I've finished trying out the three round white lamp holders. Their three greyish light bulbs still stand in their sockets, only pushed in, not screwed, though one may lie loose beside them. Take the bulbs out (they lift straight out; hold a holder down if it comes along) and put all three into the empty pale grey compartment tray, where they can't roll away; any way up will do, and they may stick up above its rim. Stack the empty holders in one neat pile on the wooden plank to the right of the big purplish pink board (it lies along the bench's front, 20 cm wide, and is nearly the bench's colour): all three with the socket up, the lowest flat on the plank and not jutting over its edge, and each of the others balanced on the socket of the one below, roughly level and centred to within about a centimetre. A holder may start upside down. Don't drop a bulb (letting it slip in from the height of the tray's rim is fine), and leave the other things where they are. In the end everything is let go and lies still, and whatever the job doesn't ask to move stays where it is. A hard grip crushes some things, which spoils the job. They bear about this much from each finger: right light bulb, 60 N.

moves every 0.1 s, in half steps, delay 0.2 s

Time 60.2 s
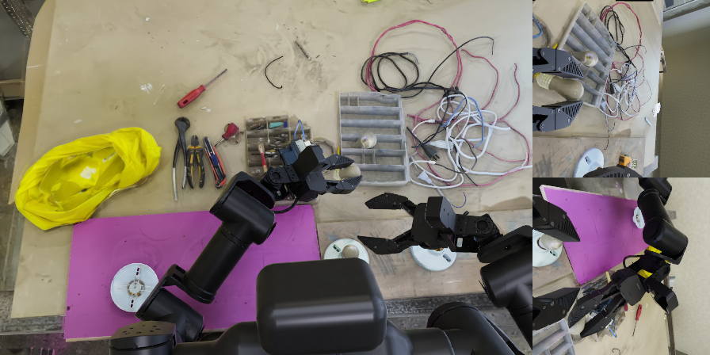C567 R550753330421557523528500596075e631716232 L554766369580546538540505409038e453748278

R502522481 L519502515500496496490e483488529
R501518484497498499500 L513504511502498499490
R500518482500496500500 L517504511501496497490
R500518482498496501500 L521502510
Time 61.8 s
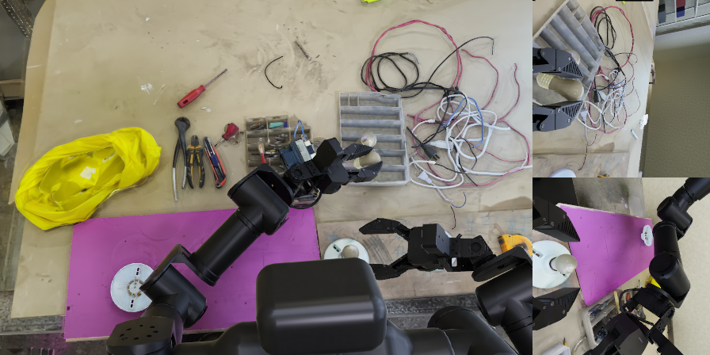C567 R548763318418556515518501598075e629714225 L566766377580539545549501413038e454743287

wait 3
R496508500500500500492 L504512503
R489518501500500500492 L507526505
R483528502500500500494 L509544504
R479534502 L509554504e500492513
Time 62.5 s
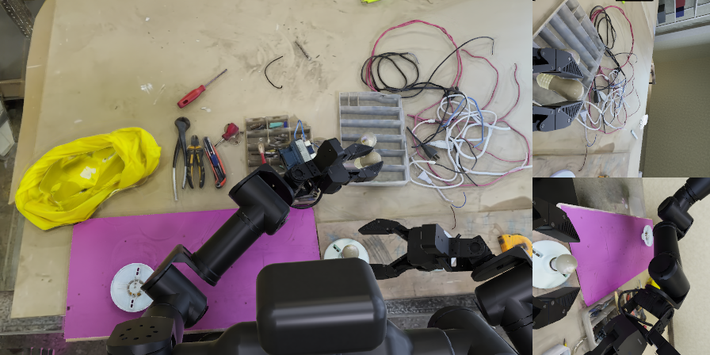C567 R548764319418556515518500598072e629714225 L567767378580539545549502413038e455743288

R482534500 L504556500e497490515
R490530498 L496554502
R496524500 L496540500
R498520501 L499530498
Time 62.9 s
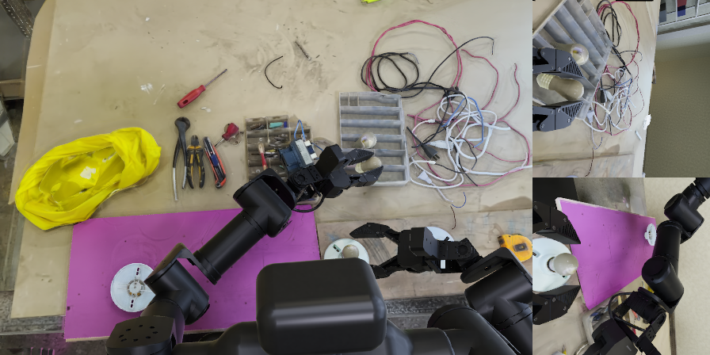C567 R545771319418556515518500598068e629716227 L568777378580538545549501413038e456742289

R498510501500500500460 L501516497500500500516
R500504500500500500460 L500510496498500501516e488490515
R501500502500500500460 L501504497499500498514e482488518
R501502502500500500460 L496504500501502502506
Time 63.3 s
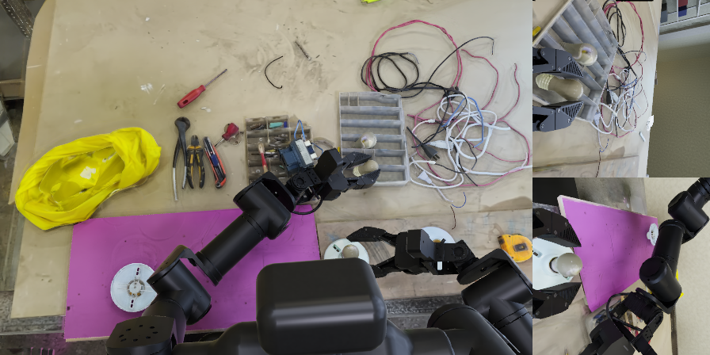C567 R544774319418556515518501598050e629717228 L568781378580539545549501413042e456742290

R500502500500500500462 L497506499
R500502500500502500462 L497504499
R500490500500502500462 L496482497500500500516
R500476500 L493466495500500500516
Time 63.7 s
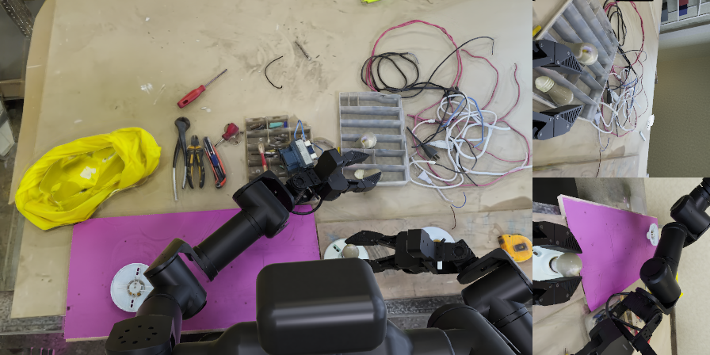C567 R544774319418556515518500598039e629717228 L568781378580539545548502412052e455741292

R497456499 L491448496500500500512
R497444499 L490436498500500500505
R499436498 L490430498e464482518
R500432500 L490432498e465480520
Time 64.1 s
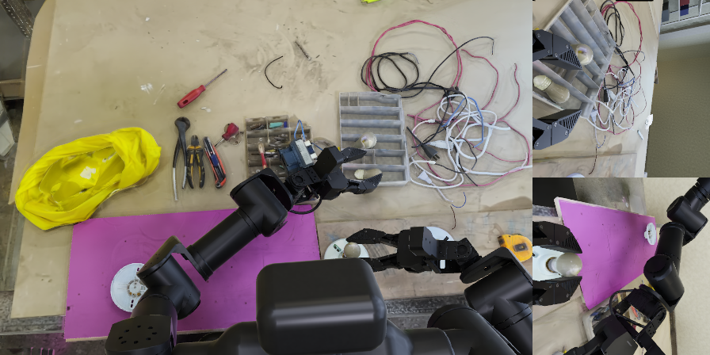C567 R544768319419556515519501598039e629716227 L567775377580540545548501413067e451740292

R498458501 L494462497
R498484501 L499486498
hold
hold
